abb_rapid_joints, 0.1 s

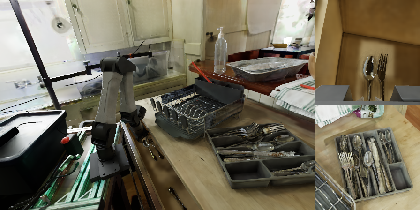R joints 43 123 24 39 -14 -51, 204 203 -139, 19 51 -84, 96 7 26, 19. Camera 51 -532 444, 30 85 -43, 92 -38 -11
MoveAbsJ [43.4,123.1,24.4,39.1,-14.2,-50.8], vmax, fine, tool0;
g_MoveTo 19.5;

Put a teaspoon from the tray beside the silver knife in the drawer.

MoveAbsJ [45.5,115.3,23.3,29.2,-13.9,-52.1], vmax, fine, tool0;
g_MoveTo 19.7;
